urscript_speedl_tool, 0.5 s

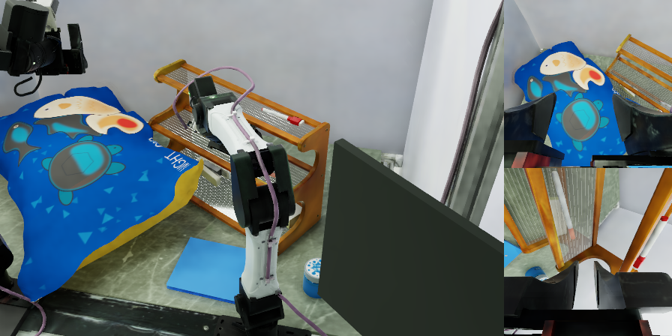R 14 781 1070, 38 71 59, 43 -70 57, 23. L -410 574 1117, 10 30 95, 99 -5 -9, 88. Camera 1030, 0 61 79, 100 0 0

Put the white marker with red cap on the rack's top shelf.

speedl(in_tool([0.008, -0.002, 0.042, 0.02, 0.01, -0.07]), a=5) # right
rq_move(186) # right
speedl(in_tool([0.000, 0.000, 0.000, 0.00, 0.00, 0.00]), a=5) # left
rq_move(0) # left
